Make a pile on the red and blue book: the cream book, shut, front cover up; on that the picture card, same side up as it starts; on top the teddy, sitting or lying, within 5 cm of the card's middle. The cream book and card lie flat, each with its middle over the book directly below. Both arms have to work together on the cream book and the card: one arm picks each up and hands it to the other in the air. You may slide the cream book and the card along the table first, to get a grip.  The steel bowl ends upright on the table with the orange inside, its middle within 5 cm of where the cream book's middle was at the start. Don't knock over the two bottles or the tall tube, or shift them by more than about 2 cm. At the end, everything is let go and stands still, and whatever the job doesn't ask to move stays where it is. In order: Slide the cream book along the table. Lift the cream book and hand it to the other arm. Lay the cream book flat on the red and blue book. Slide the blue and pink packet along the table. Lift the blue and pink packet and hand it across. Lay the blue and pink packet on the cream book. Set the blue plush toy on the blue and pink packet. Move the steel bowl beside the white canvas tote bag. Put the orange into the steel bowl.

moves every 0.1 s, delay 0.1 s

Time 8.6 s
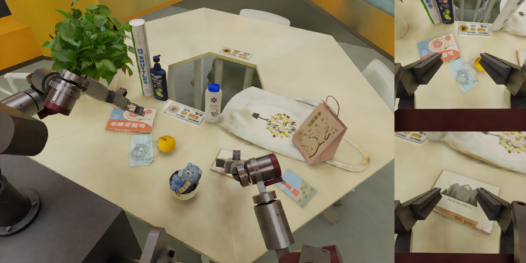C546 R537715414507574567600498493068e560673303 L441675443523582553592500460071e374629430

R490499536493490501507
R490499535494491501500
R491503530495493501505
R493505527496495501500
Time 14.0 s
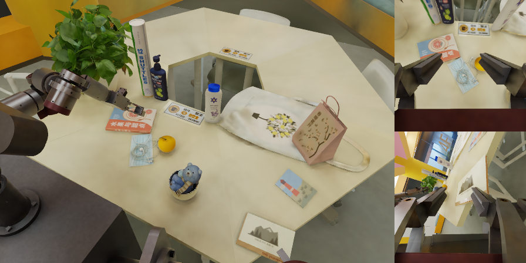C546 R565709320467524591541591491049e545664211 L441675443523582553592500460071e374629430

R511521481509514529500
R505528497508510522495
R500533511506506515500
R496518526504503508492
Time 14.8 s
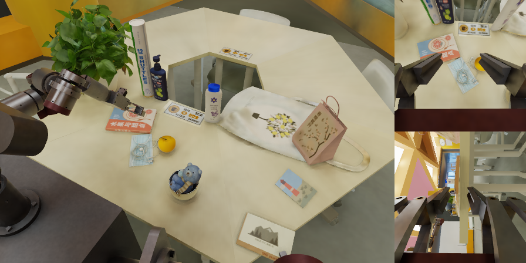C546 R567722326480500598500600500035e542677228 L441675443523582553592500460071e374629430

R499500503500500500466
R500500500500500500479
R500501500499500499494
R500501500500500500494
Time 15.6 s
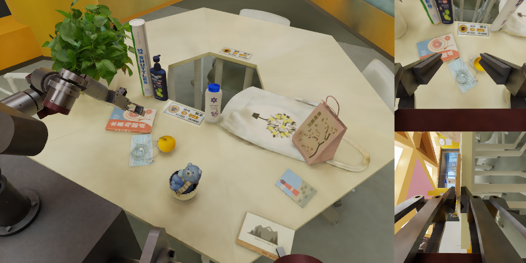C546 R566720328480501598500600499007e541677228 L441675443525582552591498460071e372629431

R497463512500494500494 L508496495495505489500
R490458526501490499494 L510495493493507485500
R485458538500487499494 L512495492491507482500
R479461545500489498494 L514495491489508479500
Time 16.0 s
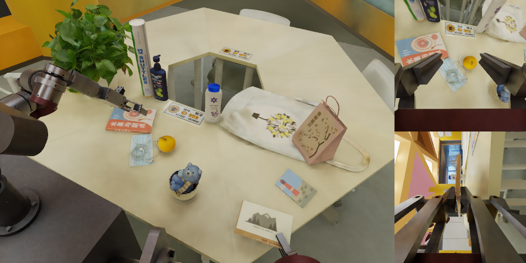C546 R563705336470500595498600499007e541675225 L446672440545579541585476452071e360635432

R474465546501492498494 L514494490488509477500
R471467546501493499494 L512496490488508478500e444536479
R470466547501492499494 L511498490488507480500e452536474
R470466547502492499494 L513499488486507480494
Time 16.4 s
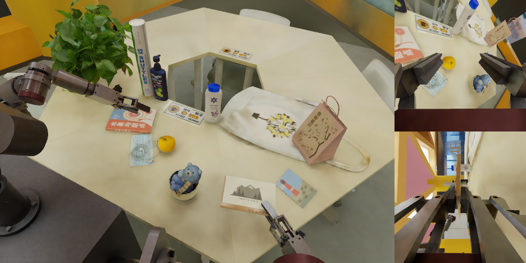C546 R552691355458501591499600498007e546678232 L453667435574564521563443448071e337647427

R471466547502493498494 L514498486486506479494
R470467548501494499494e518509536 L514499485485504480493
R469468548501494499494 L516499483484504480500
R468470548502494498494 L517500482482502481492
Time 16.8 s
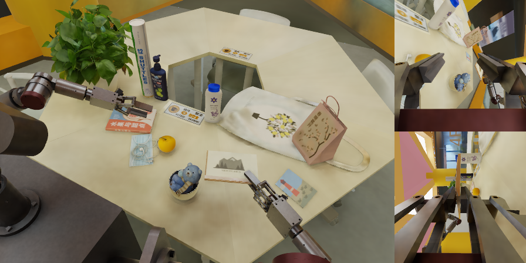C546 R539678375449501586499600498007e551683245 L460664430592540503537418457064e323659415

R466472549502495498494 L517501480480499482494
R463475549502496499494 L517501480481498484490e505531465
R461479549502497500494 L517502480481497485493
R464483543 L515501482483497488491
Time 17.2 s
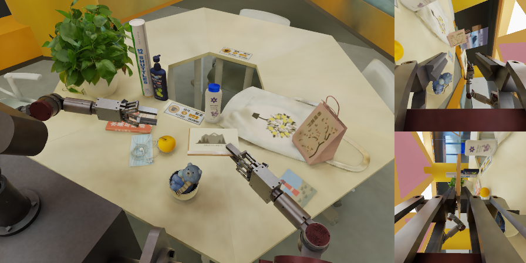C546 R524669396443501582501600499007e553685264 L467663423599514497513403480053e323669402

R469486536 L512501485486498491495
R478490525 L508500490491499493500
R485493516500499500494 L505500494494499495500
R493496508 L502500497497499498500
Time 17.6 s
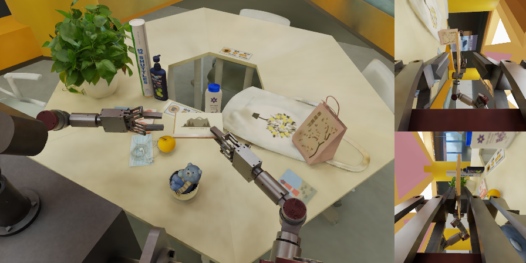C546 R513664409443501582501600500007e549685277 L472663418600501498501400497047e325676393

R498497502
hold
hold
hold
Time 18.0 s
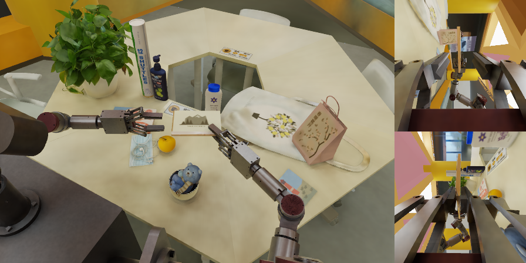C546 R512664410442501582501600500007e549684279 L472663417600500499500400499047e326677392

L505500500
L510501500
L518500500500500500495
L524500500500500500495
L527499499501500499495
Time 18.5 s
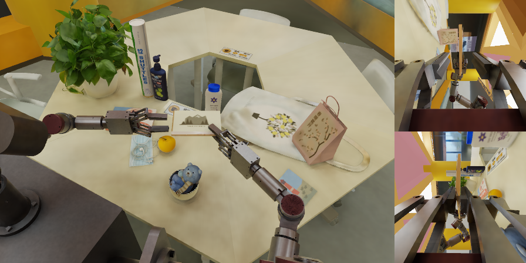C546 R512664410442501582501600500007e549684279 L477664417600500499500400500044e331678392

L528499499
L521499499
L514498499
L507499500500501500460
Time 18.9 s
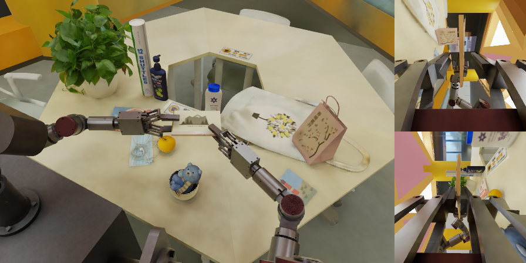C546 R512664410442501582501600500007e549684279 L487665417600500499500400499041e340679393

L502499500500501500460
L500499500500500500474
L500500500500500500493
L500500500500500500494
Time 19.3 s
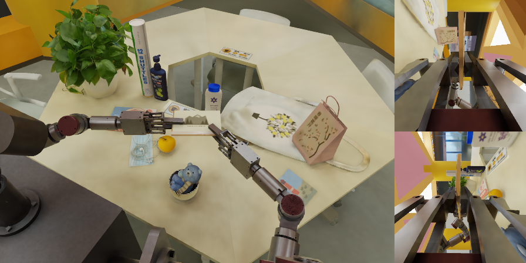C546 R512664410442501582501600500007e549684279 L488664417600500499500400500008e341679394

L500499500500499500494
L500500499500500500494
R501500499500500500526
R501500499500500500526
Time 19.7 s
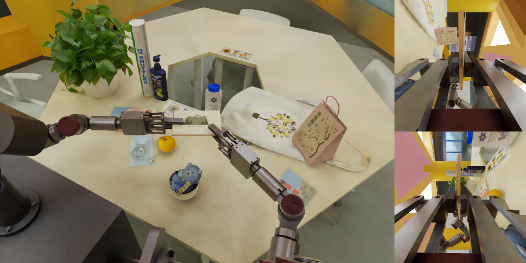C546 R512664410442501582501600500010e549684279 L488664417600499499499400500008e341679393

R505500494500500500520 L493499503
R508500488 L487500506
R518503479 L474502513
R526504471 L463501518
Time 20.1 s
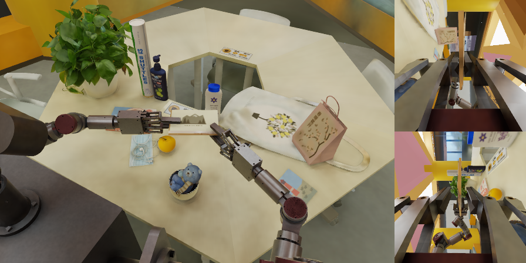C546 R514663407442500581500600500031e551684276 L484664418600499498499400499008e337678394

R542512474496501497500 L454506526499498502494
R553519480493502495500 L449510532499498503494
R559522486492503494500 L450516536499497504494
R560524490491503493500 L452519539498496505494
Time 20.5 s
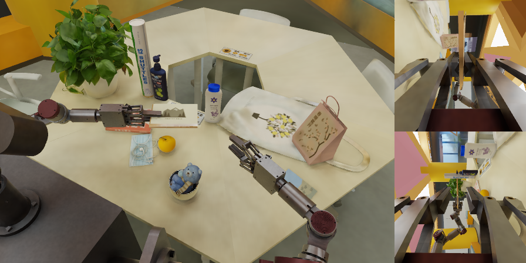C546 R532668397443507582504600494031e561682268 L465667430600502501502400499008e323674395

R560523491492502493500 L454521539499496506494
R560521491492502494500 L455521540499495506494e484495497
R560521492491503494500 L455521540499495505494e487495498
R560521492492503494500 L456521540499496505494
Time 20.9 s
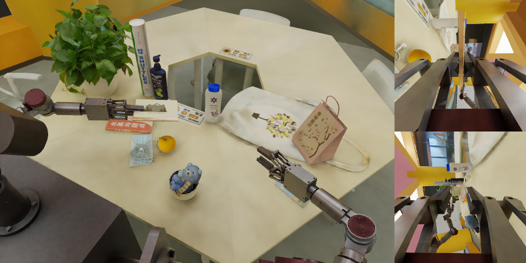C546 R557679393447523582512597480031e575676267 L446676447599510507510401500008e314671394

R560521491492503494500 L456520541499495506494
R559521491491503494500 L456520540499495506494
R556527493490504493500 L456524539499496506494
R552532495489504493500 L458526538499495506494
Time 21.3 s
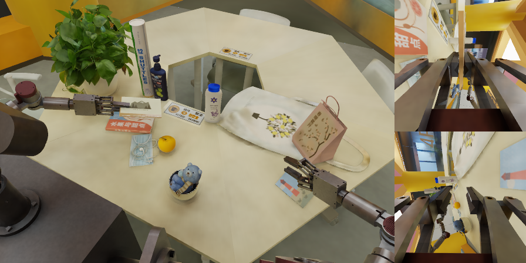C546 R581689390454538580519592466031e586669268 L427686464597520513520402503008e310668396

R538536496489505493500 L465531532499495507494
R525535499490505494500 L471535527499496507494
R515528500492503496500 L480531518499497505494e508503504
R509517500495502497500 L488523511500498503494e508505502
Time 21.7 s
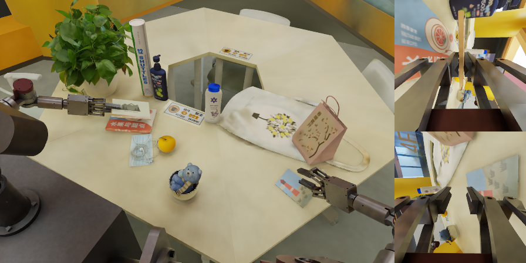C546 R595705388463555575524584451031e590665271 L412701477593530519529405506008e310666399

R505507500 L495517506
L500511502
L501504500
hold
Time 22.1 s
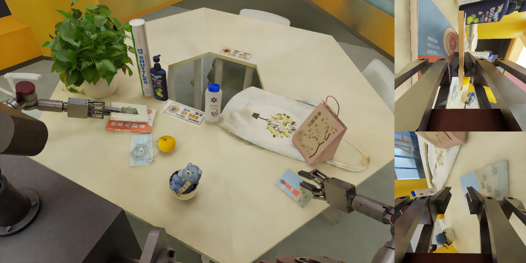C546 R597708388465557574525582448031e590665272 L410707479593532521531405505008e312667400

hold
hold
R497502506 L500500500500500500532
R494505511500501500500 L499500500500500500532
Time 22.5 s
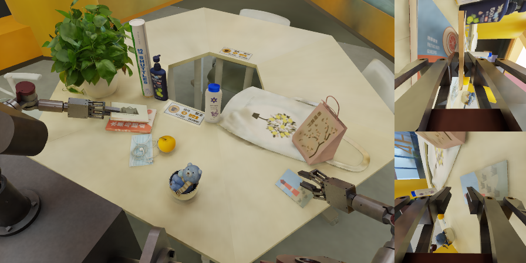C546 R597708389465558574525582448031e590665273 L410707479593532521531405506011e312667400

R488509520500502500500 L495503499499500503524
R484514526500503500500 L492507498498500507506
R487515521 L481507497499500509500
R492516512 L472506495499500508500
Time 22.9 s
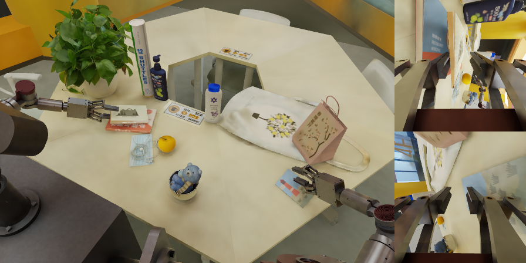C546 R593712396468558575524582447031e587667277 L408709478591537520536407508037e310665400

R497513503 L473495493499500504500
R500510497 L477483491
R502508493 L494464488
R503507491 L510450485501501500500
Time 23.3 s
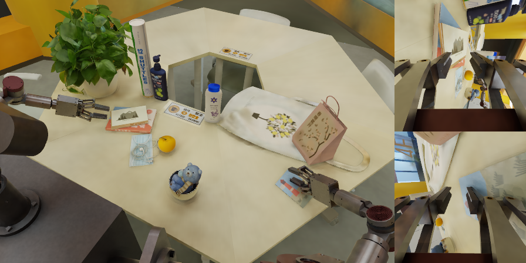C546 R592716398468557576523582448031e585668278 L399703474589542519541409510037e302660397

R506506486 L528457477502504497500
R507505482 L541468471502506495500
R508505480 L548475467502507493500
R508504480 L550479467501507493500
